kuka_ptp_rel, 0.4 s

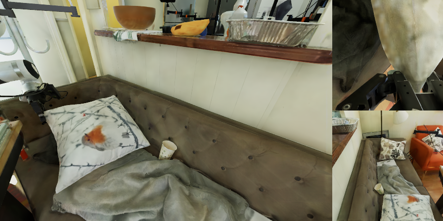R joints 73 61 6 -94 -20 102 -88, 131 373 198, 9 -81 -58, 0 -59 81, 22. Camera 378 -449 660, 45 70 -55, 85 -52 3

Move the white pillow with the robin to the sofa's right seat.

PTP_REL {A1 -2.66, A2 -7.43, A3 2.58, A4 -3.87, A5 0.49, A6 -10.68, A7 -11.62}
GRIP(0.1)
